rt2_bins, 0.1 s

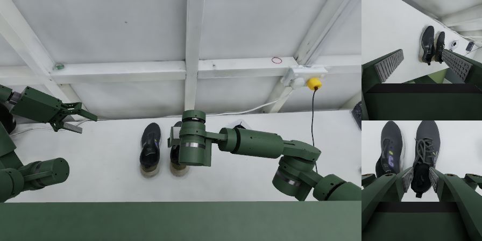R 445 2 136, 27 10 -96, 7 -99 -9, 35. L 480 345 244, 12 -57 -81, 19 -79 58, 84. Base. Head 0 55. Camera 115 -1 787, 58 0 -82, 0 -100 0

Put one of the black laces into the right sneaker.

0 128 128 124 128 128 128 163 128 128 128 128 128 128 0 128 128 128 128 128
